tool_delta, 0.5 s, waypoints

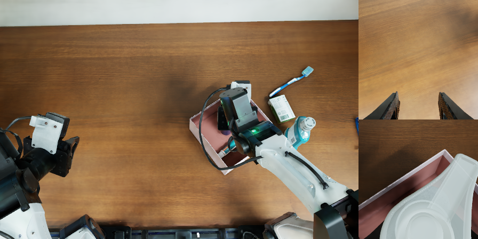R 148 795 354, 2 75 66, 100 -2 0, 43. L -268 670 222, 23 68 70, 95 0 -31, 35. Camera 920, -1 93 37, 100 1 0

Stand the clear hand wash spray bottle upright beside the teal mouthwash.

R573501425502507502487 L500500500500500500501
